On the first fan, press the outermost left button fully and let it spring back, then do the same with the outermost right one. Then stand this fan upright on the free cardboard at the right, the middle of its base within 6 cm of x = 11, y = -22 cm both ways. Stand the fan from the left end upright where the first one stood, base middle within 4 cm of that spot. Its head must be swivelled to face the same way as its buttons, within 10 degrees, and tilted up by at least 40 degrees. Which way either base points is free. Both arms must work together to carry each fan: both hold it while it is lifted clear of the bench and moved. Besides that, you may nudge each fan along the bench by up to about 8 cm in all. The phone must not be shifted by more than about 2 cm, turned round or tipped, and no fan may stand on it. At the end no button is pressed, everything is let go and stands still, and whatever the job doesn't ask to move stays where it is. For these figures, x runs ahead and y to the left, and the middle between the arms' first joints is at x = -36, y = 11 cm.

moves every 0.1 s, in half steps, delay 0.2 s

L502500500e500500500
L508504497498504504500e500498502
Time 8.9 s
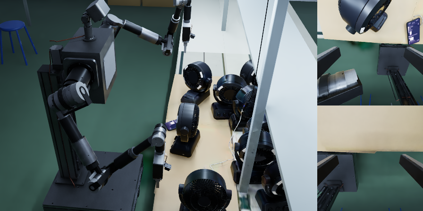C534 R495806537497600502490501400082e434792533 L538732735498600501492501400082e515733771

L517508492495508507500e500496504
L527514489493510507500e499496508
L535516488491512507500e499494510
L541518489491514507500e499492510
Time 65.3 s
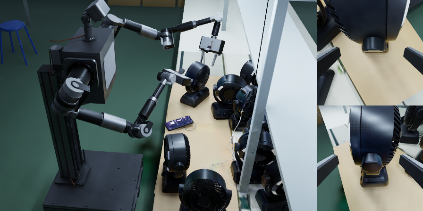C534 R540769714553544573578509438081e468770583 L576771759475588459422507562082e510729787

R498500496
R498502496
hold
hold
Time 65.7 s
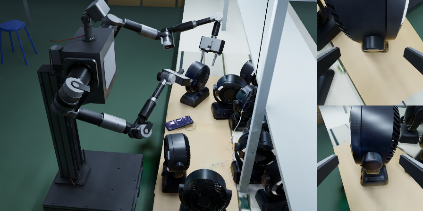C534 R540769713553544573578509438081e468770582 L576771759475588459422507562082e510729787

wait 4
R504510504500496500500 L498510498500498500500
R509520505 L494520497
R511522505 L494522499500498500500
R509520505 L494520499
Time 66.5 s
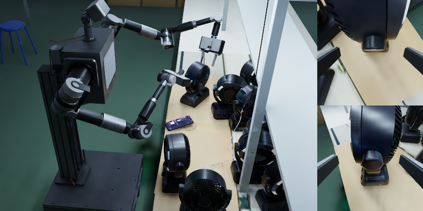C534 R540771713552544573579509439081e468770582 L576772759476588459422507562082e510730787

R507518505500498500484 L496518496500498502484
R505518505500498500484 L496518496500498502484
R504516504500500500496 L498516496500500500495
R505514505 L498514498
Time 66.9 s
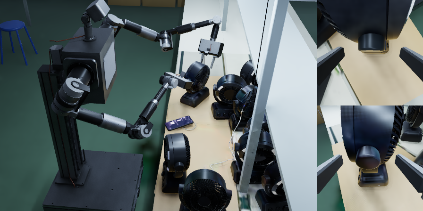C534 R542775714551544574579509440068e468770582 L575776759476588459421507561070e508733788

R503514506 L498512498
R502512504 L498512498
R502508504 L498508498
R500508504 L498508498
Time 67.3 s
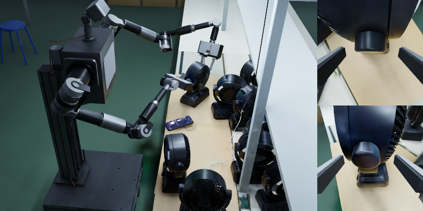C534 R543778715551544574579509439067e468771582 L575779759476588459421506561068e507735788

R500508502 L498508498
R502508502 L498508498
R502506504 L500508498
R500506502 L500506498
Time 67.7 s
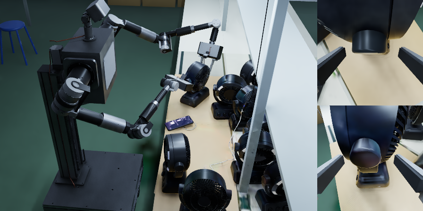C534 R544780715551544574579509439067e467771583 L574781758476588459421507561068e507737788

R500506502 L500506498
R502506502 L498506500
R502504502 L498504500
R500504502 L500504498
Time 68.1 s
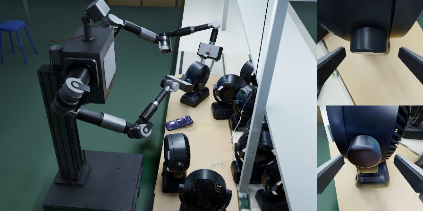C534 R544781716551544574579509439067e467771583 L574782758476588459421506561068e507737788

R500504502 L500504498
R500504502 L500504498
R500506502 L500504500
R500506502 L498506498
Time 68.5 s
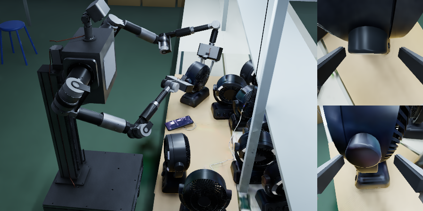C534 R544782716551544574579509439067e467771583 L574783758476588459421506561068e506738788

R502504502 L498506498
R500504502e493504509 L500504500
R500504502e491504509 L500504500
R500504502 L500504498
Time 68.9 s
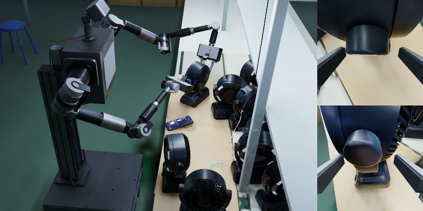C534 R544783716551544574579509440067e467771584 L574784758476588459421507561068e506739788

hold
R500500500498500500460 L500500500500500500460
R500500500498500500460 L500500500500500500460
R500498502500498498460 L500500500500500500460
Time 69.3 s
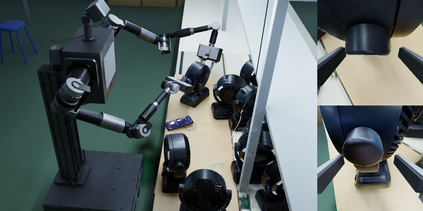C534 R544784717551545574579509440040e466771584 L574784758476588459421507561042e506739788

R500500500500500500464 L500500500500500500465
R500500500500500500464 L500500500500500500465
R500500500500500500464 L500500500500500500465
hold
